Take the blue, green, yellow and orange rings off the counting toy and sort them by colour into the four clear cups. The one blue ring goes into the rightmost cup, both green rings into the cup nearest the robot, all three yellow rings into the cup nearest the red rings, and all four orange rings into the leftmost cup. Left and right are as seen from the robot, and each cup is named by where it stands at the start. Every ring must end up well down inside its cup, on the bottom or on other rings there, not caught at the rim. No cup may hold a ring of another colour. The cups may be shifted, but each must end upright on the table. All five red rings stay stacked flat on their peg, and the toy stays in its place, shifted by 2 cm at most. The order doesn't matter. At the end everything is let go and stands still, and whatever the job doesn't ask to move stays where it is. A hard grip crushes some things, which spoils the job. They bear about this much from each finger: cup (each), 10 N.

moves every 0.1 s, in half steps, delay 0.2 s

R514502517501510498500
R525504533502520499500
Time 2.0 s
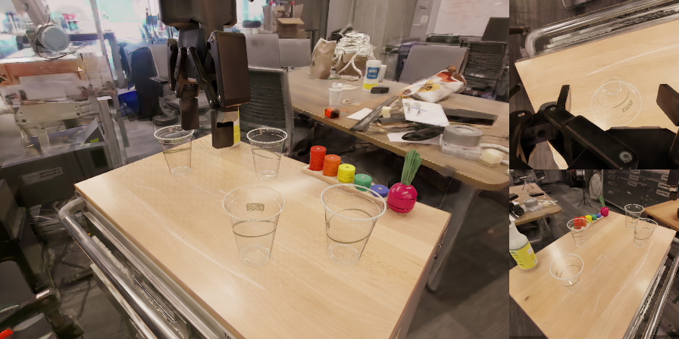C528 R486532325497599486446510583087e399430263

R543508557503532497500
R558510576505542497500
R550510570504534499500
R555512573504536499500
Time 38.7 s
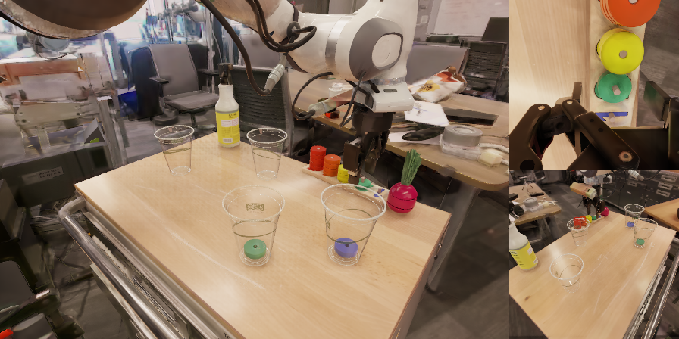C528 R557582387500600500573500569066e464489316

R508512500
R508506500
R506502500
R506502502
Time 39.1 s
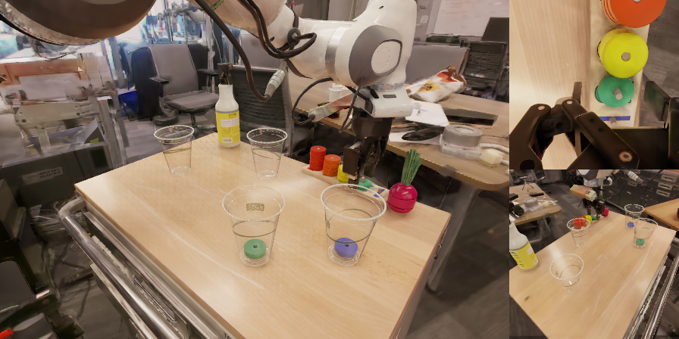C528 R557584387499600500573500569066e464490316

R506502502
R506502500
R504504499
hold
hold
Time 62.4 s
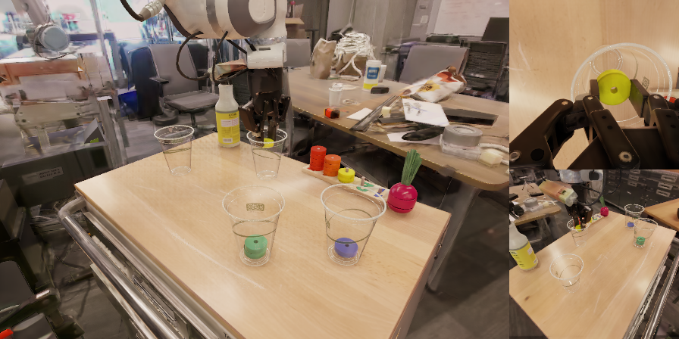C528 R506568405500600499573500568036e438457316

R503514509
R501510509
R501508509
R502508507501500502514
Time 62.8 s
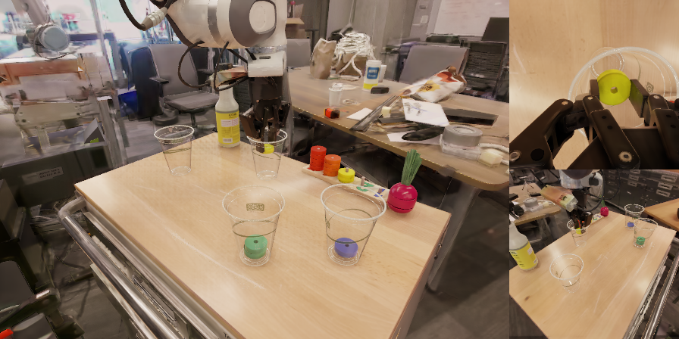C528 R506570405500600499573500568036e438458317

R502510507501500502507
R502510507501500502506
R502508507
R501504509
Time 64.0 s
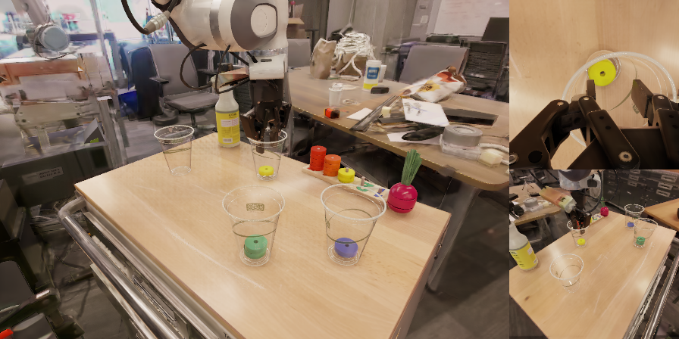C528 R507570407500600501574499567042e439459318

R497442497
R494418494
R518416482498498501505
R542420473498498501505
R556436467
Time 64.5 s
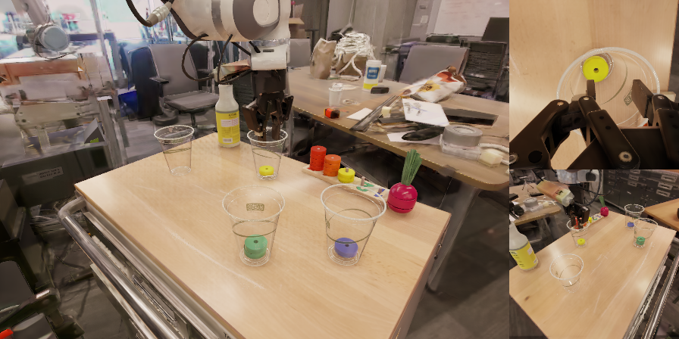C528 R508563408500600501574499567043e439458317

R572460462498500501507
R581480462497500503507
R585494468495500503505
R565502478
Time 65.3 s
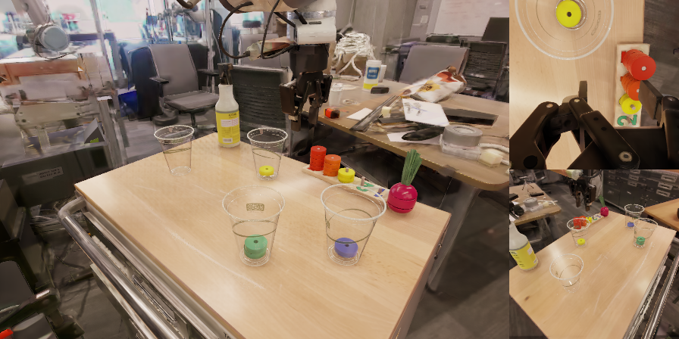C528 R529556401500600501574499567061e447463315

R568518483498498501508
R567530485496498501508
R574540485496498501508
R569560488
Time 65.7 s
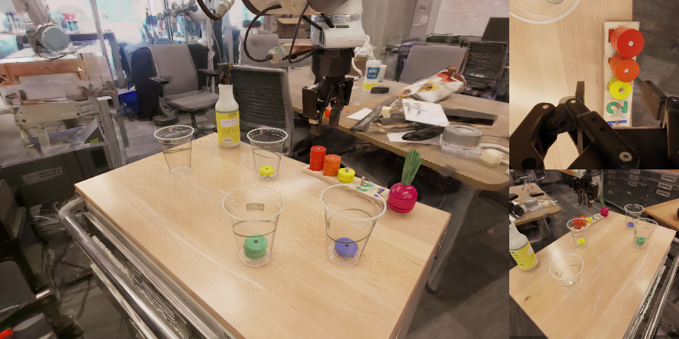C528 R541558397500600502574499567068e453471316

R560574489
R546578493
R532564497
R520552502
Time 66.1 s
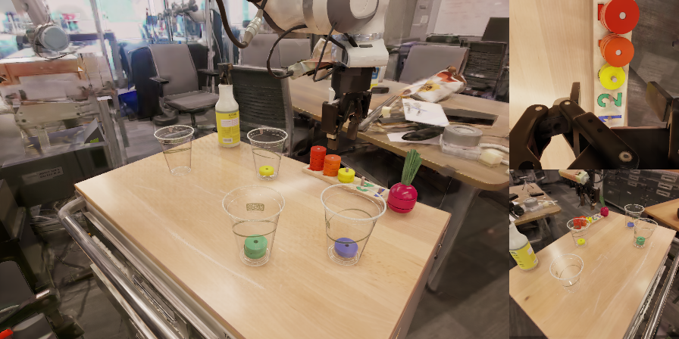C528 R548568395499600501574500567069e458479317

R513540504
R509530505
R510526503
R510522503
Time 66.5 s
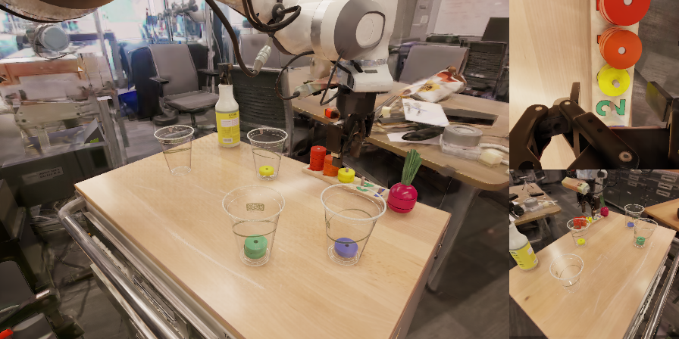C528 R550576395498600500574502567069e461485318

R510520503
R510518503
R510518503
R510518501
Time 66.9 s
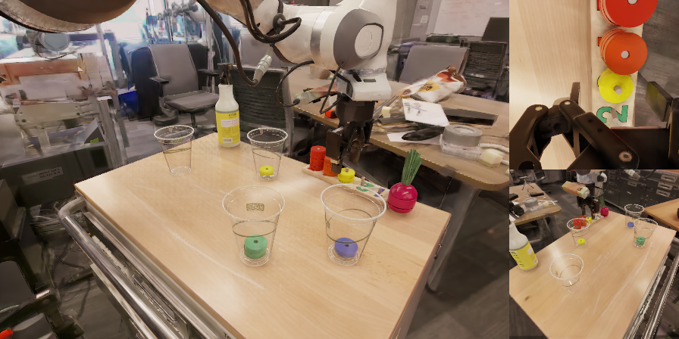C528 R550580395498600500574502567069e461488319

R510512501
R510508501
R510502503
R508498502
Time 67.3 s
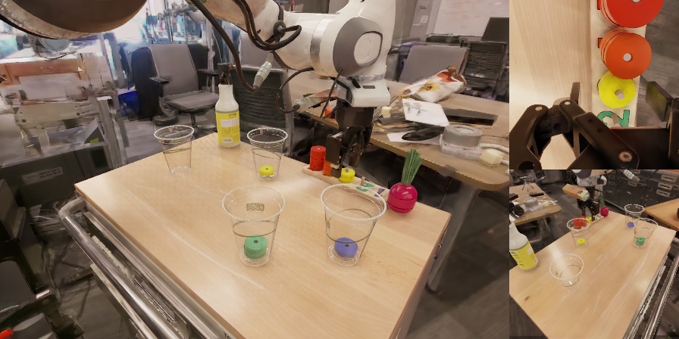C528 R550582395498600500574502567069e461489319

R508498502
R508498500
R506500500
R504500499
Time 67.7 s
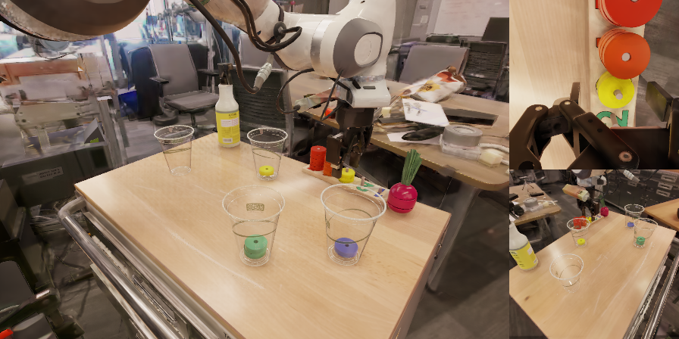C528 R551581395498600500574501567069e461489319

hold
hold
hold
hold
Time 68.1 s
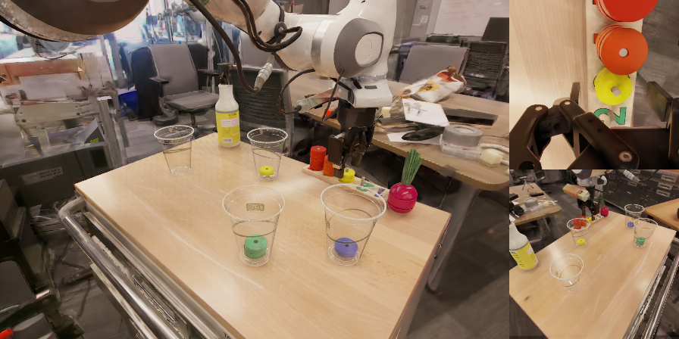C528 R551581395499600500574500568069e461489319

hold
hold
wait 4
R498500499500500500460
R498500499500500500460
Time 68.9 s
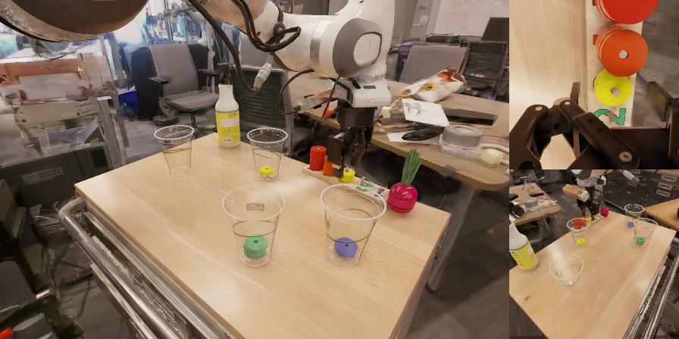C528 R551581395500600500573500568067e461489319

R498500499500500500463
R498500499500500500472
R498500499500500500481
R498500499500500500490
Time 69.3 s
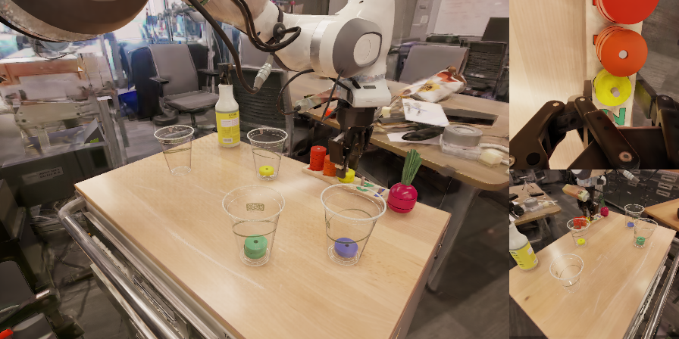C528 R551581395500600500573500568037e461489319

R498500499500500500492
R498500499500500500492
R498500499500500500492
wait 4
R496492499
R496486499
R496478499
R495470496
R495462496
R495458496
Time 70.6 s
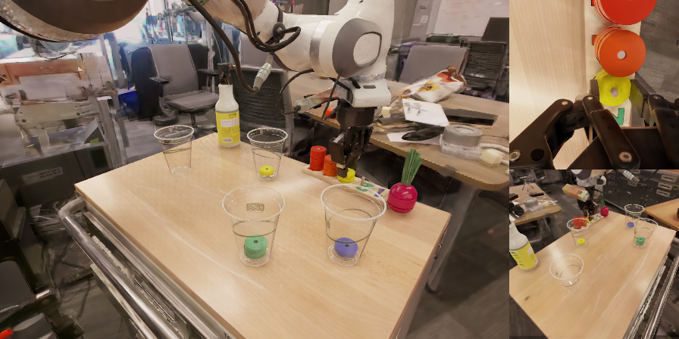C528 R552580396500600500573499568036e461488319

R494440494
R493422489
R476388490
R463360491496500505490
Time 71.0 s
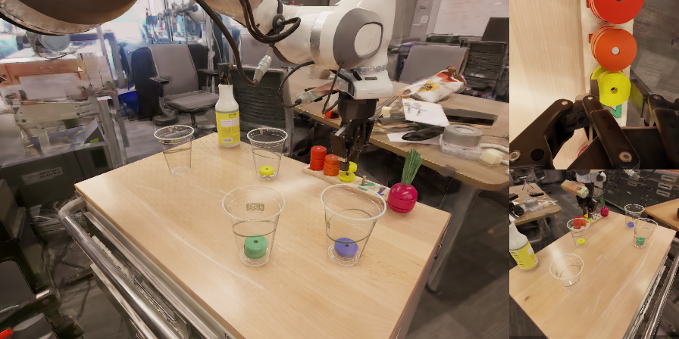C528 R553574397502600502573497568036e460485319

R437374495494502505490
R415398499494502505490
R398428500494504505490
R414458493492504506490
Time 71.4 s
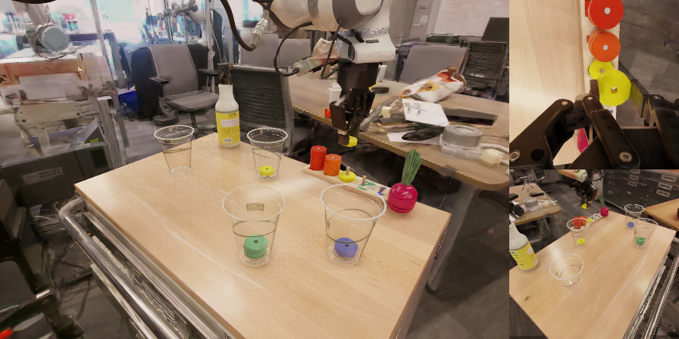C528 R547557399501600503572497569036e456477318

R414476493493506504490
R414488493493506502490
R409492497494506500490
R426490496496506499490
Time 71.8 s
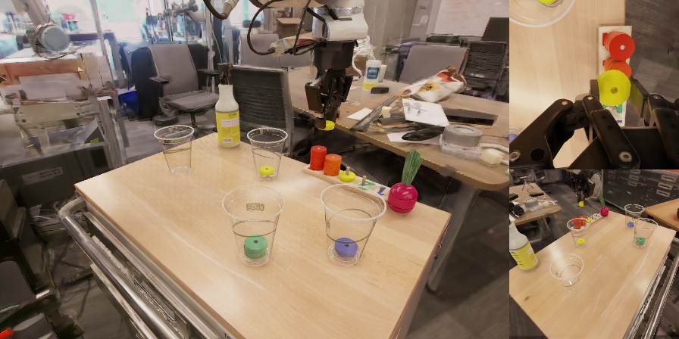C528 R535554401499600502572500569036e450469317

R421486499497506497490
R421484499497506497490
R420484501497506497490
R427484500497504495490
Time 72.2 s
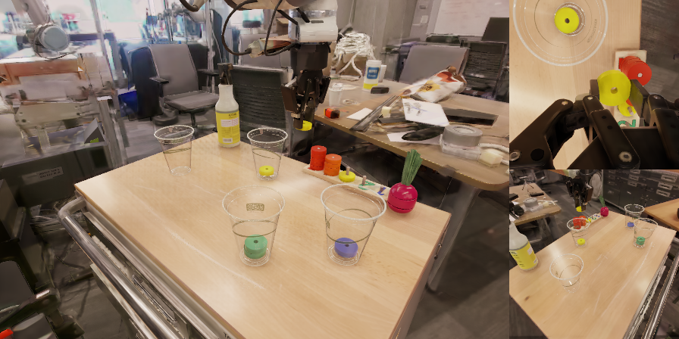C528 R522555404498600502573501568036e444462316

R438490498495504494490
R451494495495504494490
R462496493495504494490
R473496494497504495490
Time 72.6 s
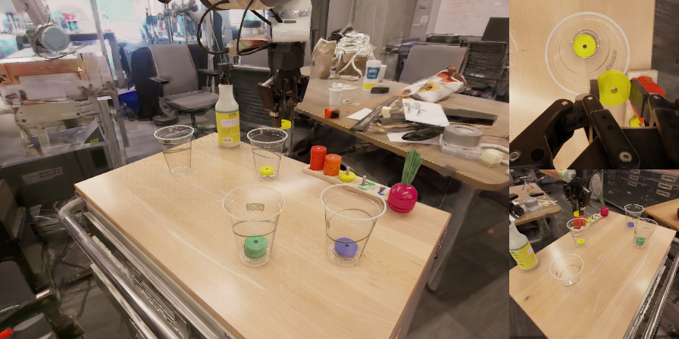C528 R513555406498600501573501568036e440458316

R479494494497504495490
R483492495497504495490
R482490497497504495490
R484490499497504495490
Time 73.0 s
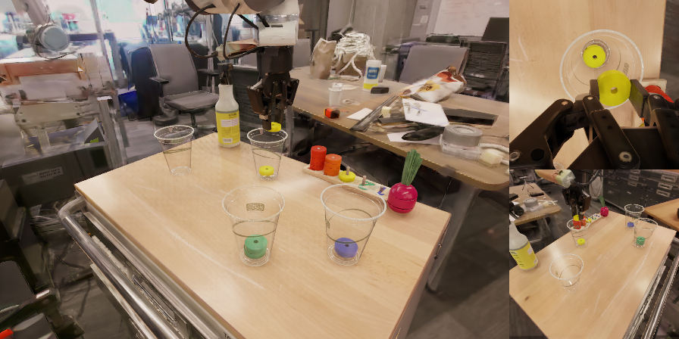C528 R509557406498600501574501568036e438456315

R484490499497502495490
R488488498497502495490
R494486498497502495490
R499484496497504495490
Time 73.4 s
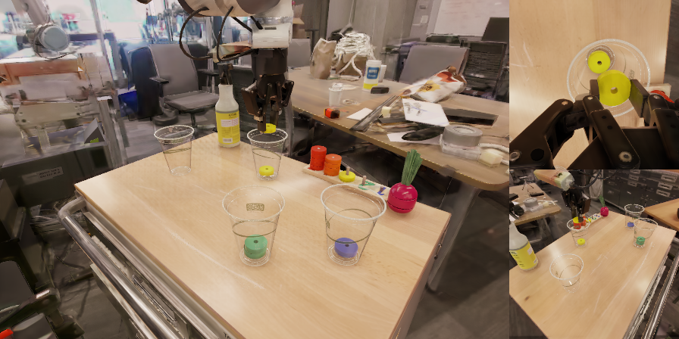C528 R506558407497600501574501568036e437456315

R503484497497504495490
R503484497497504495490
R503484497497502495490
R501486496
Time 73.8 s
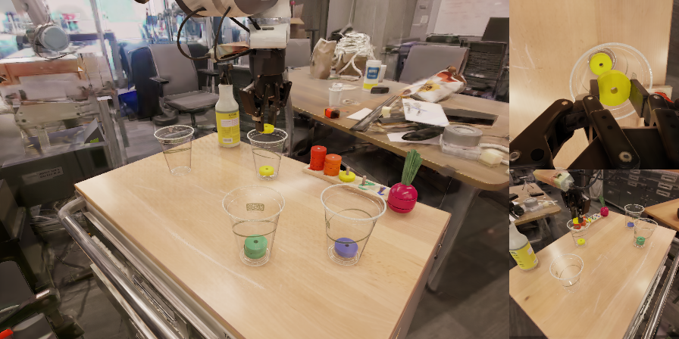C528 R506557407498600500574501567036e436455315

R499490498
R499496496
R501500496
R501502496
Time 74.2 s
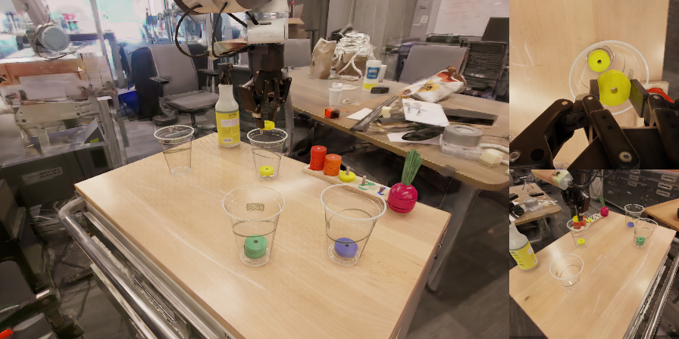C528 R506555407500600500574500567036e436454315

R502502499
R501502498
hold
hold
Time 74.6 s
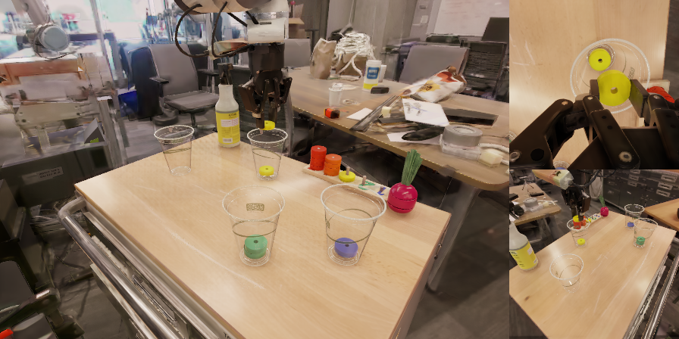C528 R506556406500600500575500567036e436454314

hold
R499520502
R502538501
R503558503
R506574506
R509574511
R510570514
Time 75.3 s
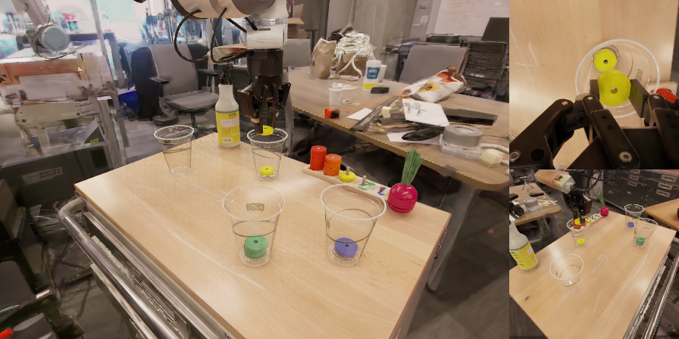C528 R505562405499600498574502567036e437456315

R510554514
R510538514
R510524514
R510514514
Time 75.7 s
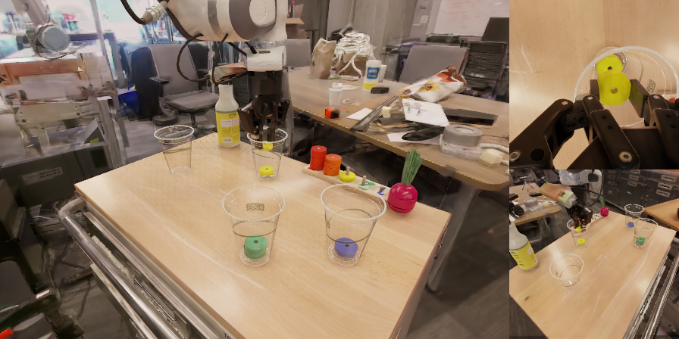C528 R505569405499600498574502567036e438458317

R510510514
R510510514
R509510513505500497514
R507510511504500499506
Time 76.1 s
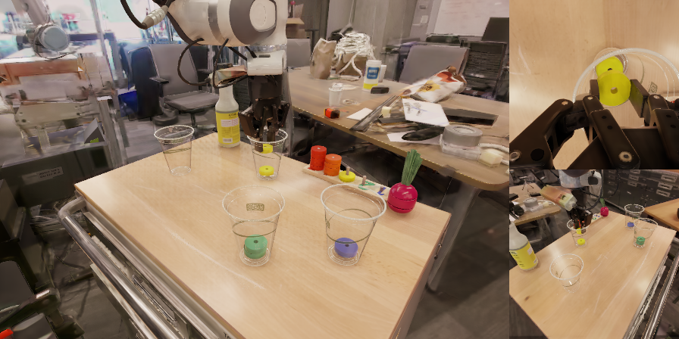C528 R505569405499600498574502567036e438458317

R506508508502500499506
R503506505
R501502504
hold
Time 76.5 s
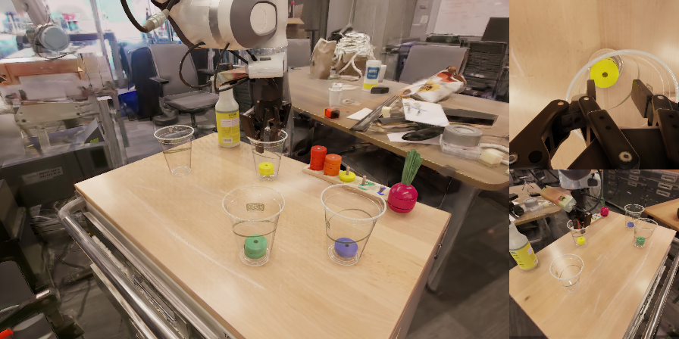C528 R506571406500600500574500567042e438459318

R499496502
R499496502
R499496502
R499496502
R499496502
R499482502
R499466502
R498438499
R497414495
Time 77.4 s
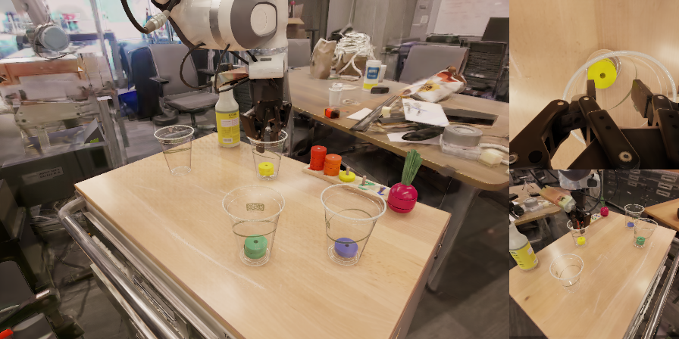C528 R507570407501600500575499567042e438459318

R520416481497500503507
R547428470497500503507
R566448462494500505500
R582472458494500505506
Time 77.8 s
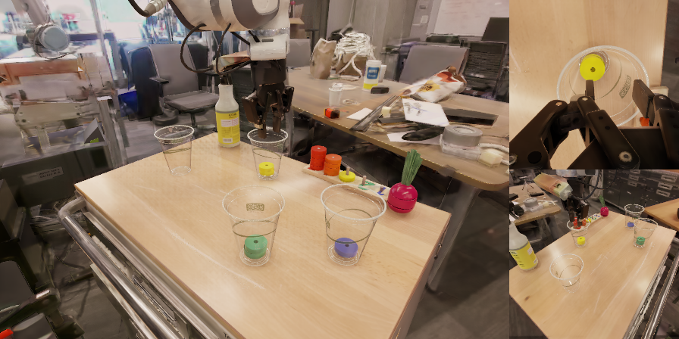C528 R511558408502600502575497566049e439457316

R589488462494498505506
R593502470497498503500
R570510482495498503500
R570514482495498503507
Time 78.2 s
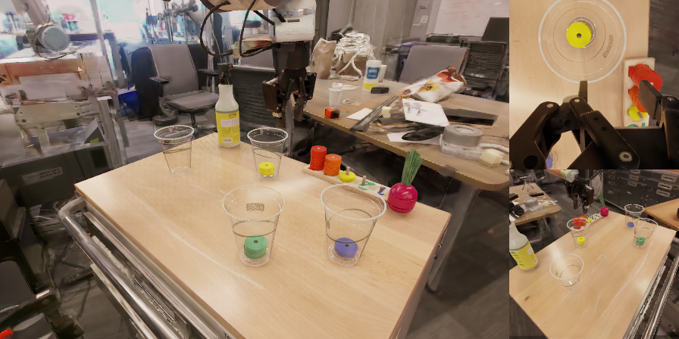C528 R522554402501600502575498566055e442459315

R574516483494498505507
R586514480494498505505
R570512484497498503500
R570528484497498503506
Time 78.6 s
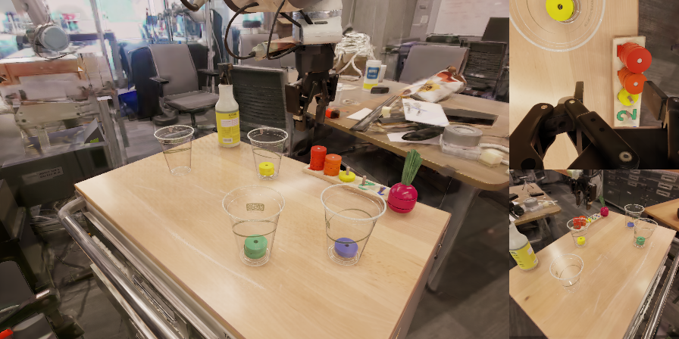C528 R534556399501600502575498566062e448465316

R567544485497498503506
R572556482495496503505
R557546486495496503500
R545560489
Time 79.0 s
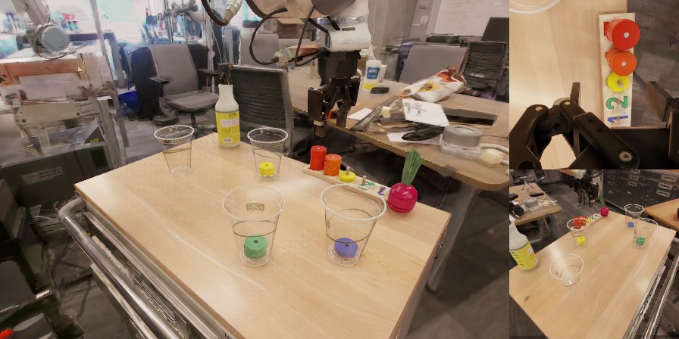C528 R544561397501600502575498566069e454472317

R533570494
R526574496
R522568496
R520560498
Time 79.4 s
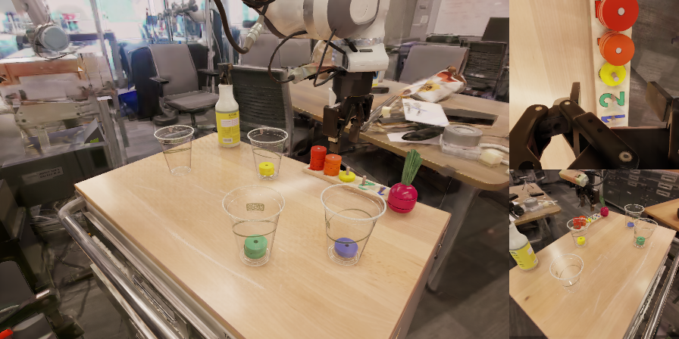C528 R549569396500600501575499566069e458480318

R517550499
R514542502
R510536501
R510530501
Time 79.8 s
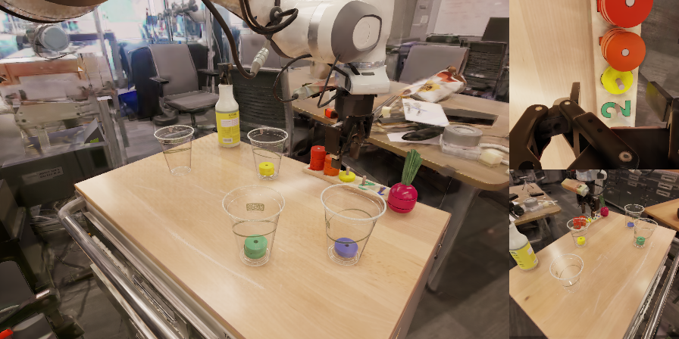C528 R550577395499600500575501566069e460485319

R508526500
R508524500
R508524500
R508524500
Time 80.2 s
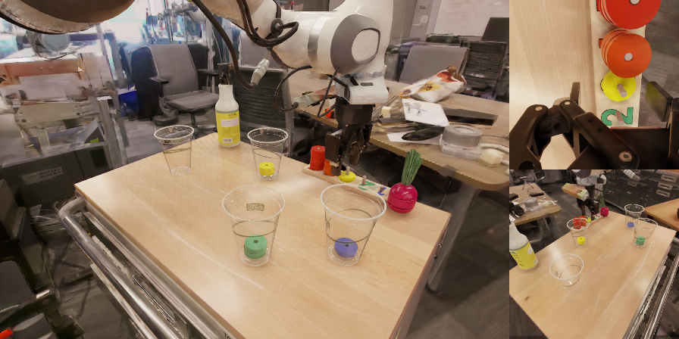C528 R550581395499600500575501566069e461488319

R508520500
R508516500
R509510499
R507506498
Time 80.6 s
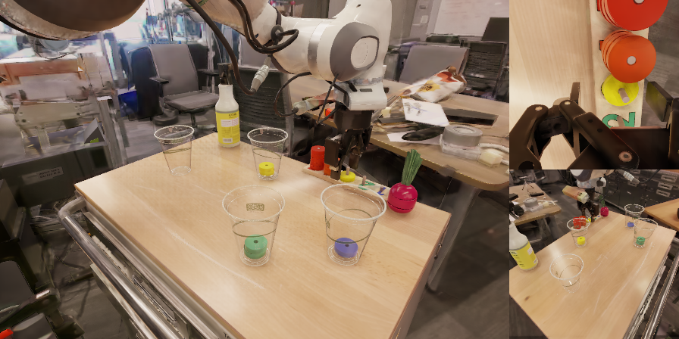C528 R550583395499600500575501566069e461489319

R507504498
R507504498
R507504498
R504504499
R502504499
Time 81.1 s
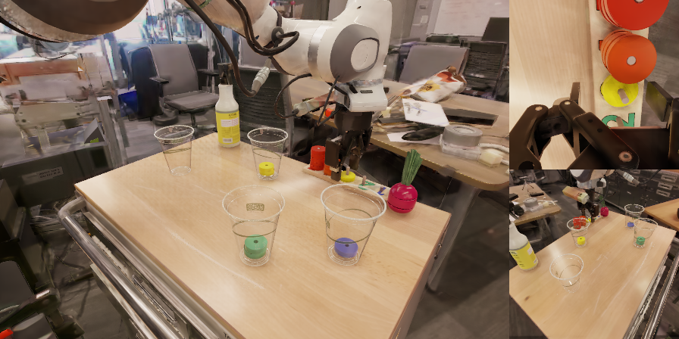C528 R551584395499600500574500567069e461489319

hold
hold
hold
hold
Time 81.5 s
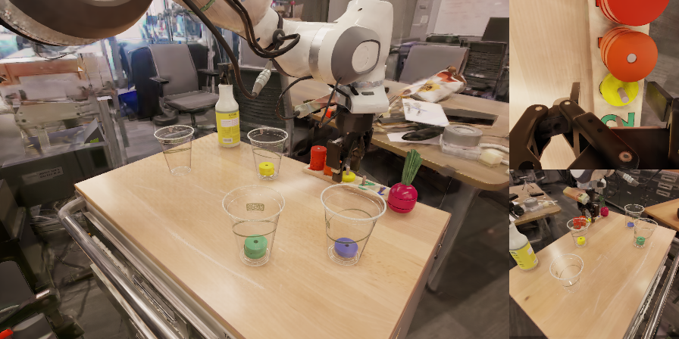C528 R551584395500600500574500567069e461490320

R499498502500500500460
R500500500500500500460
R498500499500500500463
R498500499500500500472
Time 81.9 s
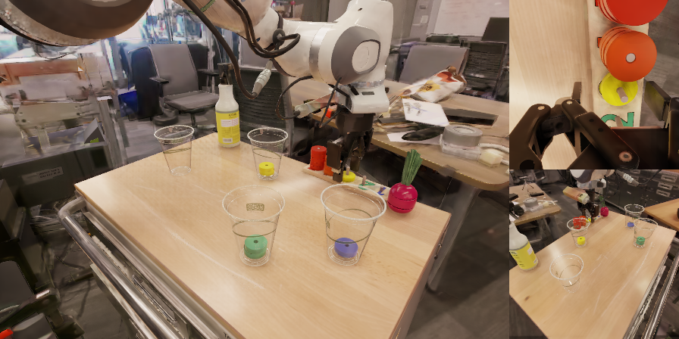C528 R551584395500600500574500567057e461490320

R498500499500500500481
R498502499500500500489
R498502499500500500492
R498502499500500500493
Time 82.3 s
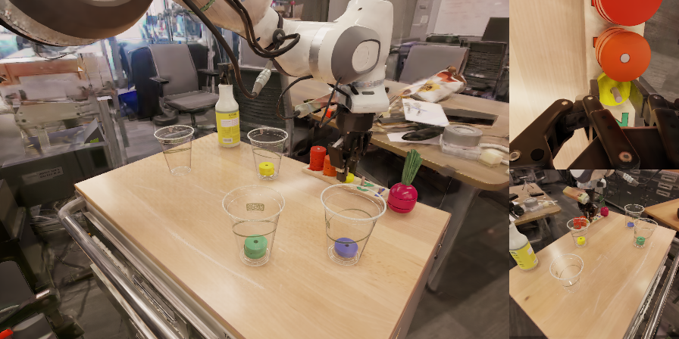C528 R551584395500600500574500567036e461490320

R498502499500500500493
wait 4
R499494498
R499486498
R499480498
R499472498
R498466499
R498458499
R496454499
R497454497
R495450494
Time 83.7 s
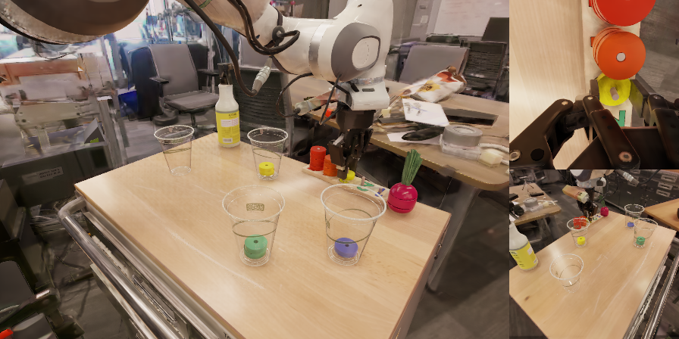C528 R552581396501600501574498567036e461489319

R494448492
R490420491496502505490
R489394488496502505490
R466368494496500505490
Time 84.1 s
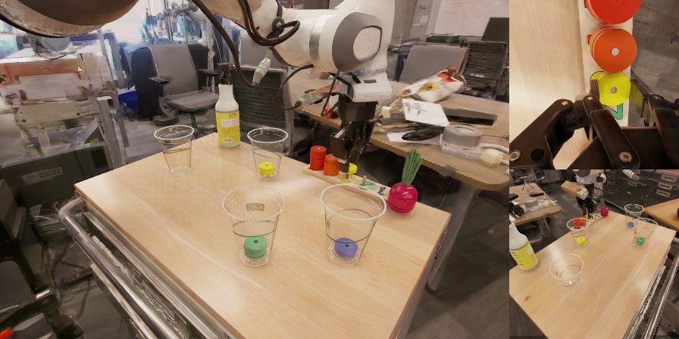C528 R553577397502600502574498567036e460486319

R446354498496500505490
R417380504494500505490
R398412504494502505490
R387444499492504506490
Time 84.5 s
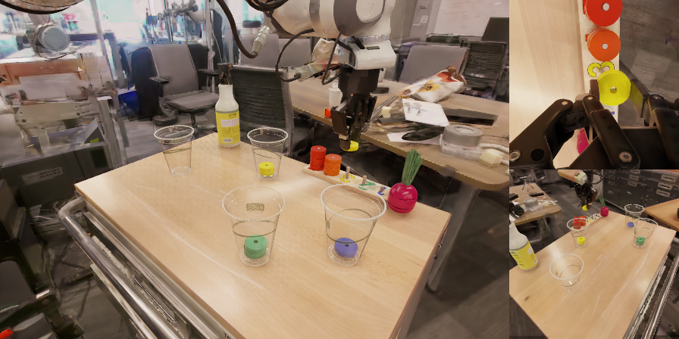C528 R550560399502600503573496568036e457480318

R382470495492506506490
R385482494493506502490
R389488493496506501490
R391488494496504499490
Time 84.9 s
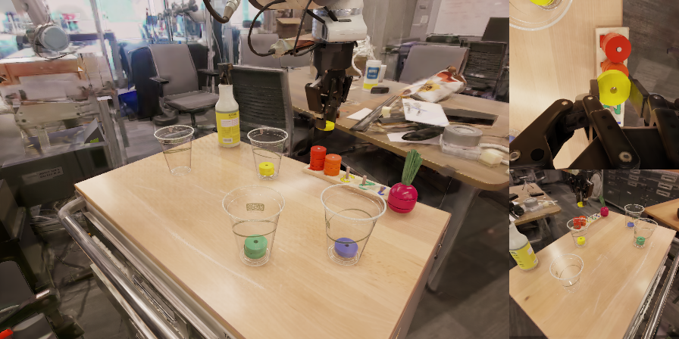C528 R535555403499600502572499569036e450470318

R395486493496504499490
R404482492494504498490
R419482490495504496490
R434486490495504496490
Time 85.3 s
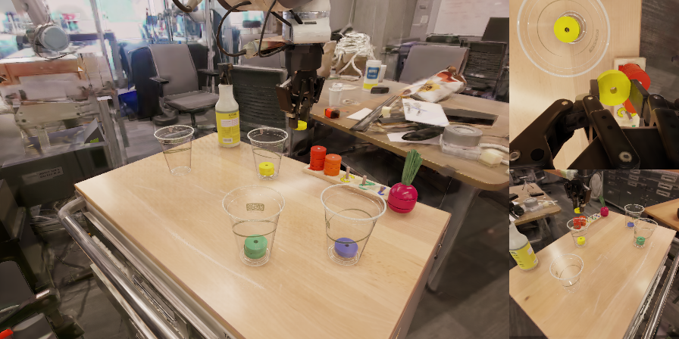C528 R521555406498600502572500569036e443462317

R447490488495504494490
R458492487495504494490
R466494488497504495490
R472492489497504495490
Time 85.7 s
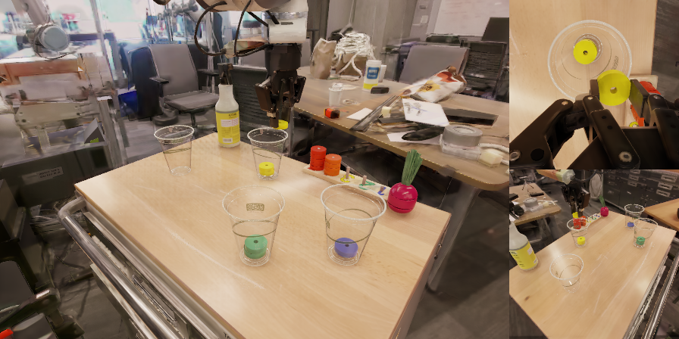C528 R512556407498600501572501569036e439458317

R474490490497504495490
R473488492497504495490
R473488494497504495490
R475486494495504496490
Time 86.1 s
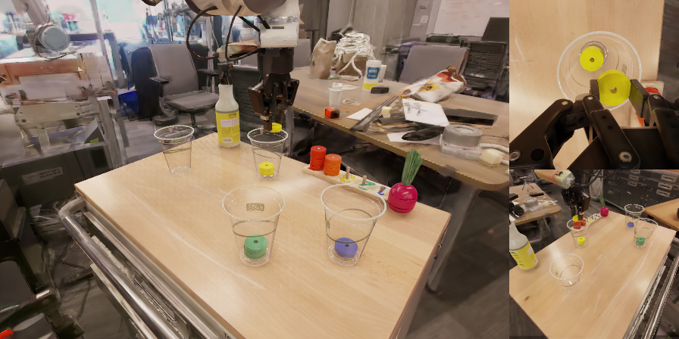C528 R509557407498600502572501569036e438457316

R479484494495502496490
R486484491495502494490
R491482489497502495490
R493482489497504495490
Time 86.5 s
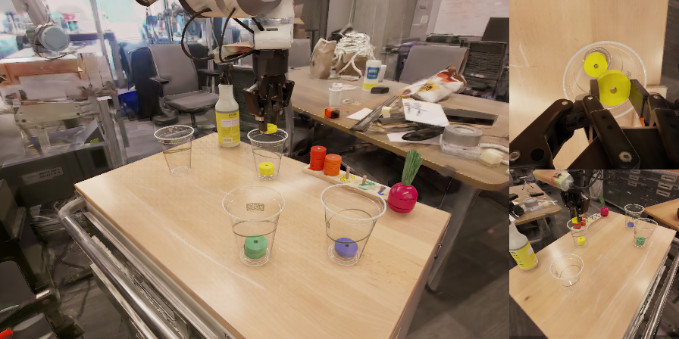C528 R507558408498600501572501569036e437456316

R493482489497504495490
R493482489497504495490
R492484491
R493488496
